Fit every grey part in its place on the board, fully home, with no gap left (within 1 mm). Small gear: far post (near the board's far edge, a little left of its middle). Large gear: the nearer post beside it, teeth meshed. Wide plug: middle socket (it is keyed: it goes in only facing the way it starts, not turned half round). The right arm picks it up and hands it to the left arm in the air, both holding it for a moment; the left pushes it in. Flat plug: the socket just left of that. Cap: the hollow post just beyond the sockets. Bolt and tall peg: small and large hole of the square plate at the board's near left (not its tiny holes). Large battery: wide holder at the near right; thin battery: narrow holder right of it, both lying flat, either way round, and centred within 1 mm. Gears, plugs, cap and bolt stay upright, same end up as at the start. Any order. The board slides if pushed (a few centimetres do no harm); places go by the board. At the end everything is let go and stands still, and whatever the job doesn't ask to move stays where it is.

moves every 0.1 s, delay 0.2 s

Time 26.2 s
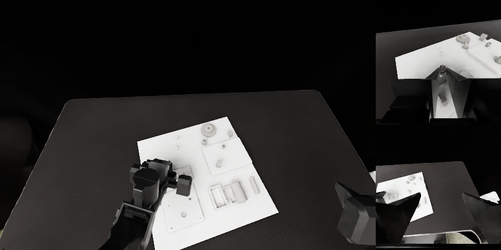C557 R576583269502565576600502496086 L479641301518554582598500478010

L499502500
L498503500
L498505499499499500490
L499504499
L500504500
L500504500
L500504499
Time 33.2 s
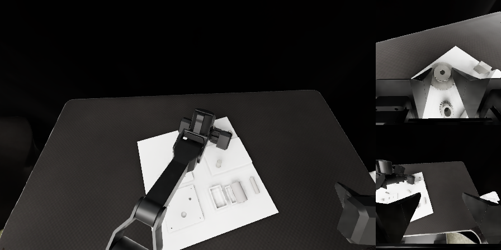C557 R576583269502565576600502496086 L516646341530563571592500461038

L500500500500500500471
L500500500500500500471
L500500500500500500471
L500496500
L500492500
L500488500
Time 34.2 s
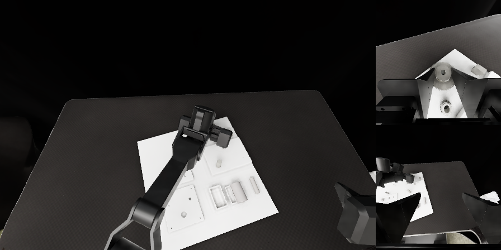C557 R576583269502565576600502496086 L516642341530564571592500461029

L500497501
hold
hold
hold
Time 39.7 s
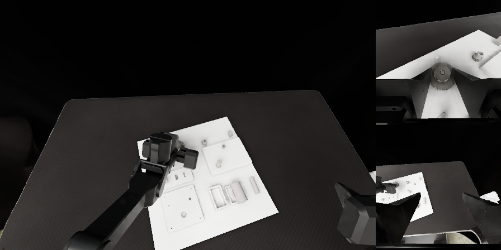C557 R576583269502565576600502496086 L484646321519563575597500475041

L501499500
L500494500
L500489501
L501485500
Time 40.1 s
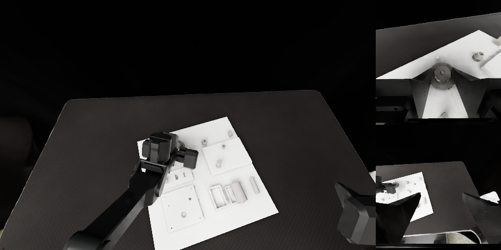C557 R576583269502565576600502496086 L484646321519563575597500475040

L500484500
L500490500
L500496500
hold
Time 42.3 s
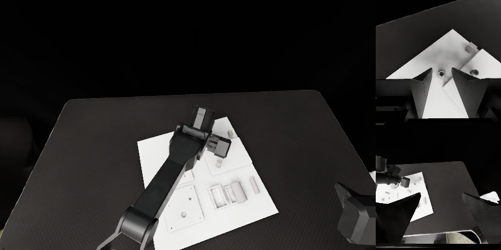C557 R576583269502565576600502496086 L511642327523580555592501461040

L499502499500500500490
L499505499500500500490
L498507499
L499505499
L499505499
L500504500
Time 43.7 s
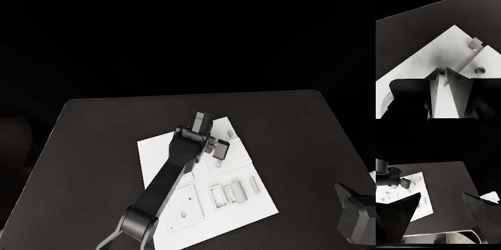C557 R576583269502565576600502496086 L511646326523580556592501461012

L500497500
L500492500
L500491500
L500492500
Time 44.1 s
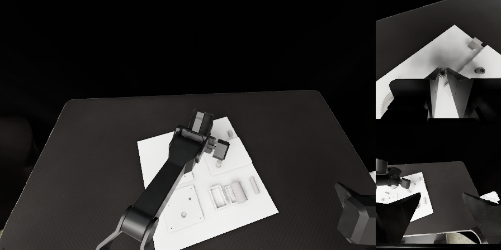C557 R576583269502565576600502496086 L511645326523580555592501461012

L500496500
L500498501
hold
hold
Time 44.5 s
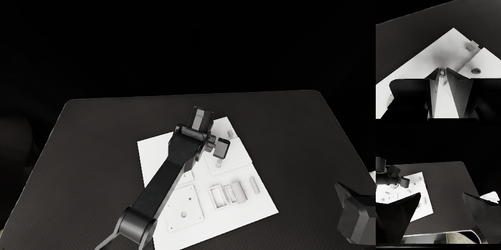C557 R576583269502565576600502496086 L511643326523580555592501461012

hold
hold
L472494506500496500490
L421485514500490500490
L404483514500487500490
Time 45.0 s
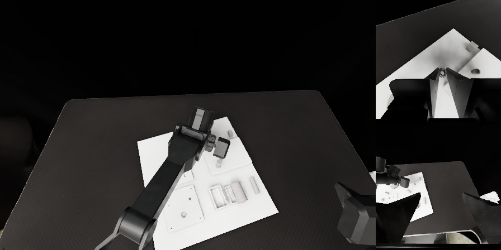C557 R576583269502565576600502496086 L510642327523580556592500461012

L443490507500492501490
L490497500
L505501499
hold
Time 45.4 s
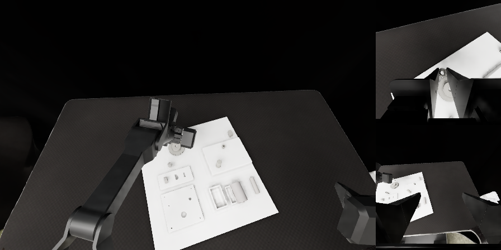C557 R576583269502565576600502496086 L483637331515580558596501473012

hold
hold
hold
hold
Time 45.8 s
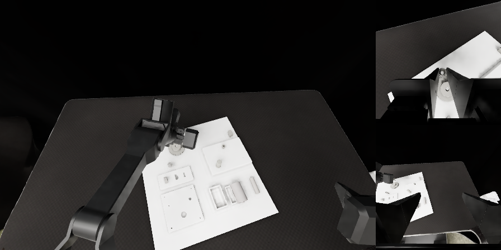C557 R576583269502565576600502496086 L484638331516580558596501473012

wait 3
L501504500
L501506500
L500507500
L500506500
L500505500
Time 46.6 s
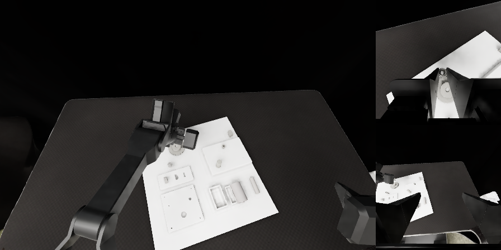C557 R576583269502565576600502496086 L484639331516580558596501473012

L500504499
L500505499
L500505499
L500504500
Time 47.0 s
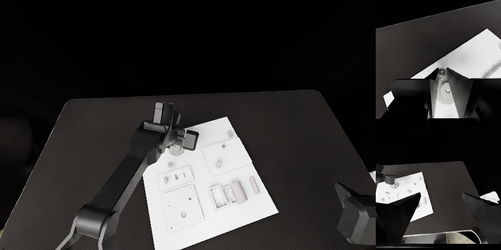C557 R576583269502565576600502496086 L484641331516580558596501473012

L500505500
L500505500
L500506499
L500506499
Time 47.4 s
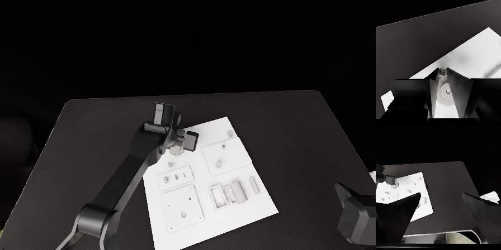C557 R576583269502565576600502496086 L484642331516580558596501473012

L500507499
L500506499
L500506499
L499505500
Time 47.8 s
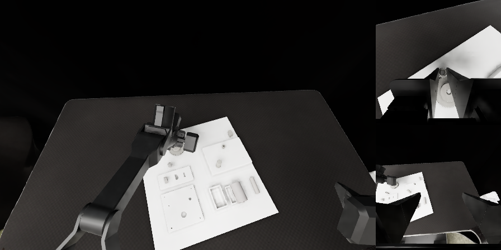C557 R576583269502565576600502496086 L484644331516580558596501473012

L500505500
L500505499
L500504499
hold
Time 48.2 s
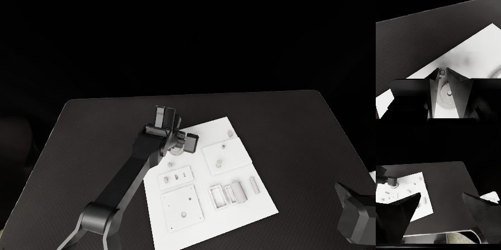C557 R576583269502565576600502496086 L484646331516580558596501473012

L499502499
L499502499
hold
L500500500500500500514
L500500501500500500511
L501499500500500500510
L500499500
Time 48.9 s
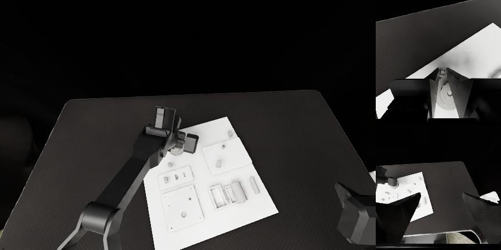C557 R576583269502565576600502496086 L484646331516580558596501473019

L500492501
L499487501
L499485501501500499505
L500488500501500499505
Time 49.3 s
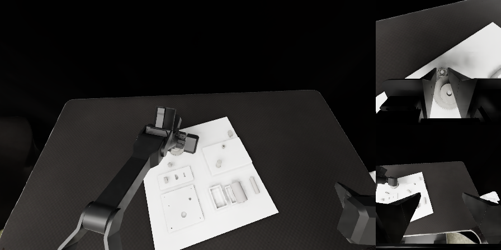C557 R576583269502565576600502496086 L484645331516580558596501472022

L500493500
L500496501
L499498501
hold
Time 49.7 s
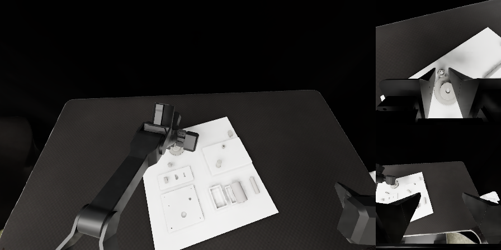C557 R576583269502565576600502496086 L484642331516580558596501472026

L500498501
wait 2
L491497497499498501500
L469489489496494501500
L441480476494488501500
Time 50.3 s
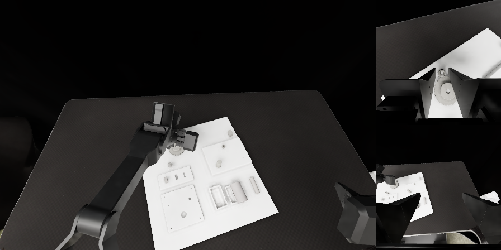C557 R576583269502565576600502496086 L484641331516580558596500473026

L420474462492483501500
L413474448491480501500
L417475439490480501500
L430481437491482500500
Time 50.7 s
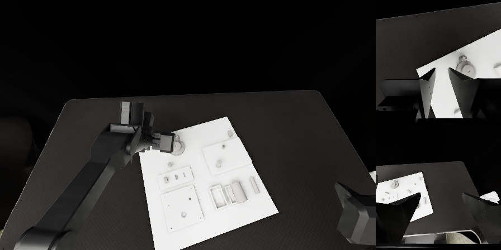C557 R576583269502565576600502496086 L460633319506585553599500489026

L449486445493486500500
L471493463495491500500
L488497484498496500500
L498499497
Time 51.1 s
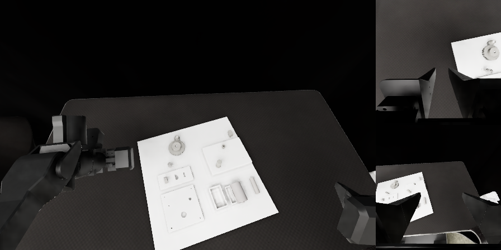C557 R576583269502565576600502496086 L434625297494590543599501512026

hold
hold
hold
hold
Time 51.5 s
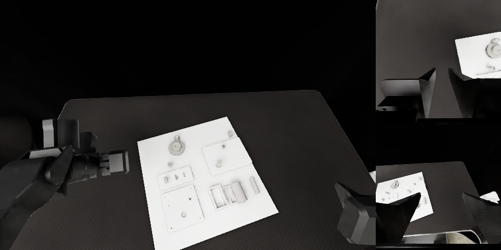C557 R576583269502565576600502496086 L433624295493591542599501514026

R498503502499499500500
R491512509495497500500
R482523517490495500500
R472535523486493500500
R464546525483491500500
R457555524481489499500
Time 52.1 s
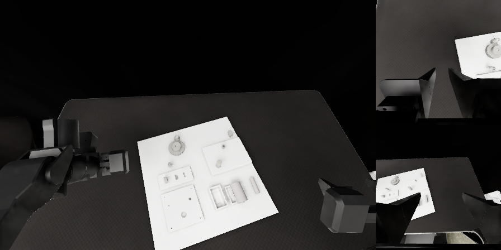C557 R571590273498572569600502501086 L433624295493590542599501514026

R453561519479488498500
R451565513479489497500
R452564507480489496500
R456561501482490495500
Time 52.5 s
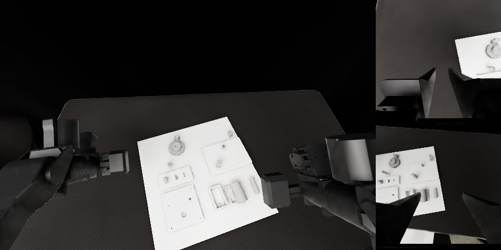C557 R554612282491588546599502515086 L433624295493590542599501514026

R463553497485491495500
R472541495489494496500
R484524496494496498500
R494509499
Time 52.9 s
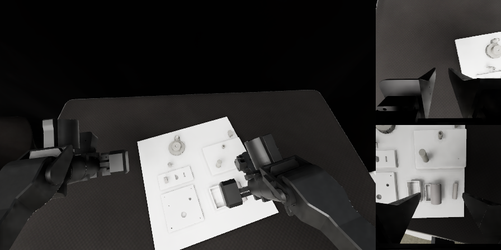C557 R538635281493597523596500528086 L433624295493591542599501514026

R499502500
hold
hold
hold
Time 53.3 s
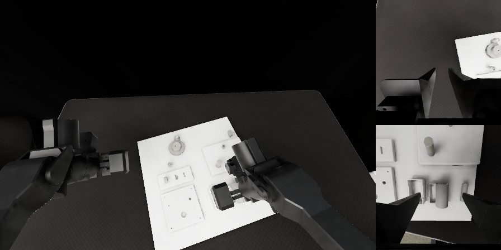C557 R535640280494598519595500530086 L433624295493591542599501514026

R501502498499501500460
R502504496499502500460
R501507496499501500474
R501510498500500500495
R500506500500500500511
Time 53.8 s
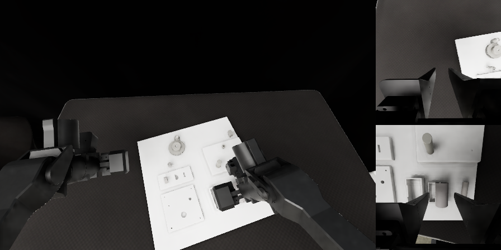C557 R536641280494598519596500529043 L433624295493591542599501514026

R500506500
R500507500
R500508499
R500505499500500500492
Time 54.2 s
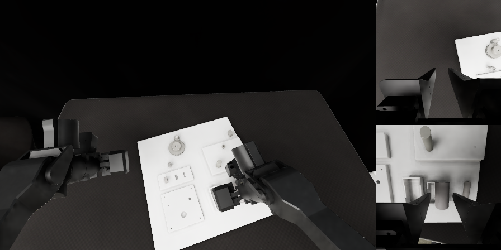C557 R536643279494598519596500529046 L433624295493591542599501514026

R500503500500500500492
R500502500500500500460
R499501499500500501466
R500500500500500500472
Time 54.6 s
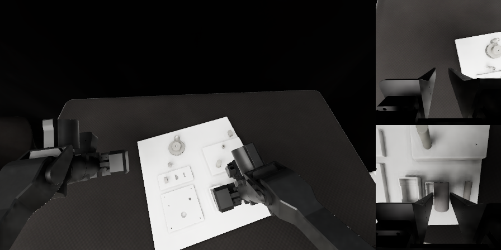C557 R536645280495598519596500528031 L433624295493591542599501514026

R500501499499500500473
R500500500500500500473
R500500500500500500473
R500496500
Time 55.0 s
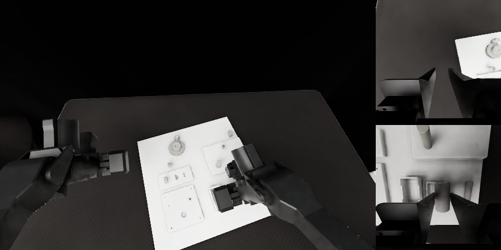C557 R536645279494598519596500528027 L433624295493591542599501514026

R500492500
R500488500
R500485500
R500484500
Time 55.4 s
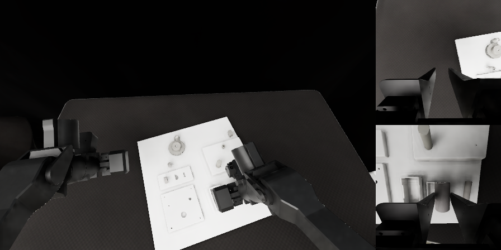C557 R536643279494598518596500528027 L433624295493591542599501514026

R500491500
R500497500
hold
hold
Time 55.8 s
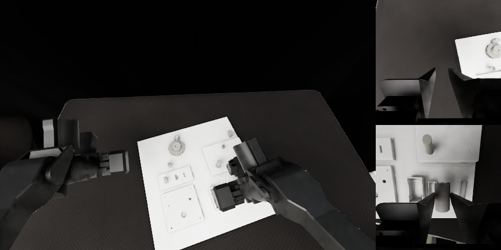C557 R536639279494598519596500529027 L433624295493591542599501514026

hold
R483497498
R450492493
R441491490
R466494493
R493499499
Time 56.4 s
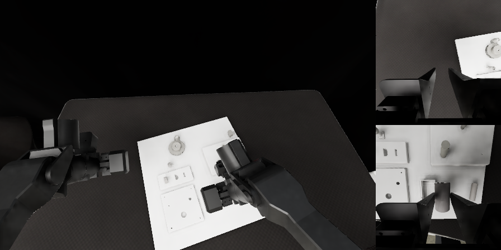C557 R524637277494598519596500529027 L433624295493591542599501514026

R502500501
hold
hold
hold
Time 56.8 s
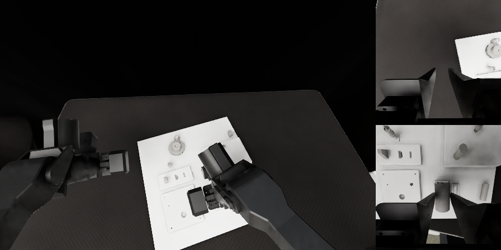C557 R519637276494598519596500528027 L433624295493591542599501514026

R500503500
R499506500500500501490
R500508500
R500505500
R500505500
R500505500
R500505500
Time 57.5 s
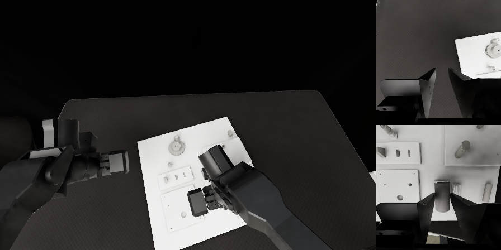C557 R519639276494598519596501528027 L433624295493591542599501514026

R500504500
R500504501
R500505501
R500505501
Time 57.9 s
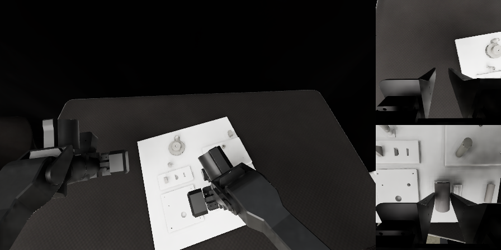C557 R519641276494598519596501528027 L433624295493591542599501514026

R500505501
R500505500
R500504500
R500505500
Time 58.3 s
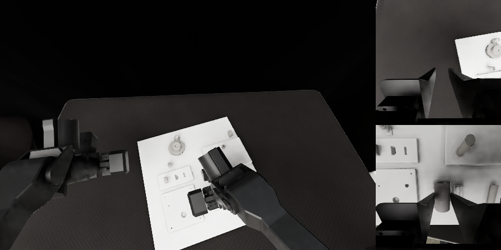C557 R519643277494598519596501528027 L433624295493591542599501514026

R500505500
R501505500
R501503500
hold
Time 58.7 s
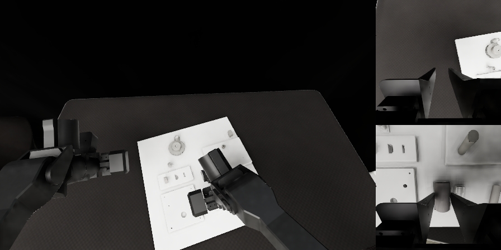C557 R519644277494598519596501528027 L433624295493591542599501514026

hold
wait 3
R500500500500501500514
R499500500500500500513
R500500501500500500512
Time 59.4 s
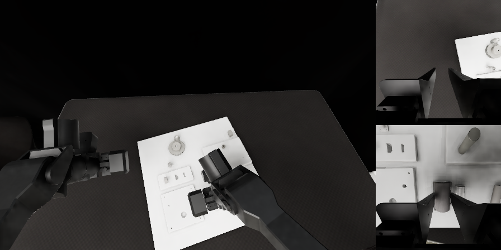C557 R519645277494598519596501528027 L433624295493591542599501514026

R500500500
hold
R500499500
R500493500
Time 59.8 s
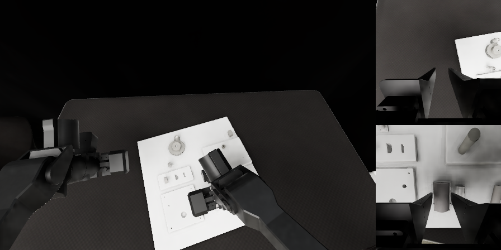C557 R519645277494598519596501528038 L433624295493590542599501514026

R500487501
R500486500
R500487499
R500486499
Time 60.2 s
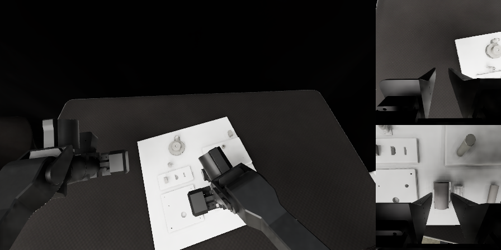C557 R519642277494598518596501528038 L433624295493590542599501514026

R500485500
R500485501
R500492500
R500497500
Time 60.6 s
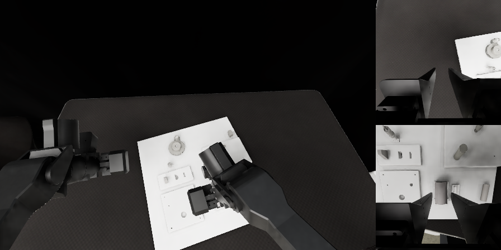C557 R519636277494598518596501528038 L433624295493590542599501514026

hold
hold
R509503504
R532509513500502500500
R558517519500504499500
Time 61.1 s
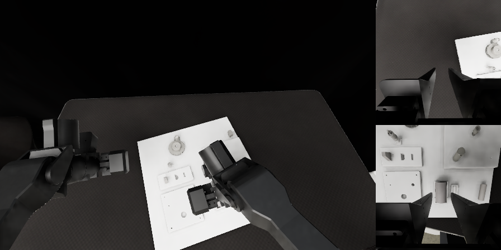C557 R519635277494598519596501528038 L433624295493590542599501514026

R572521520500504499500
R568520514500504499500
R547514507
R520505501
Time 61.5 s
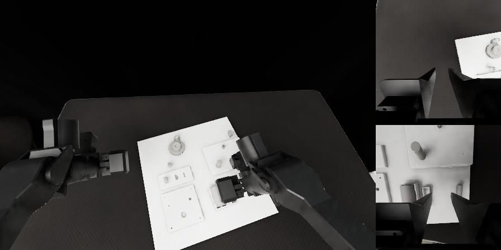C557 R542642284496598519597500523038 L433624295493590542599501514026

R503501500
hold
hold
hold
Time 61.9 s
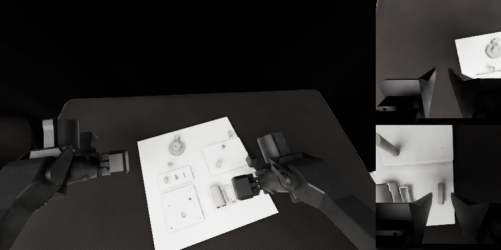C557 R550644285496598519598500522038 L433624295493590542599501514026

hold
R500503499500500501491
R500505498500500501491
R500507498500500500495
R500504499500500500506
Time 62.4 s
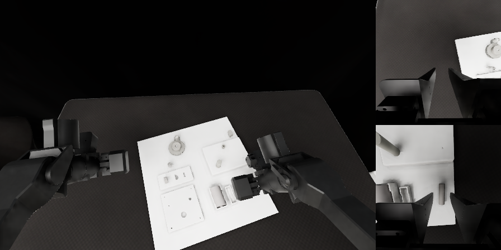C557 R550644285495598519598500522028 L433624295493590542599501514026

R500505499
R500505500
R501505500
R501504500
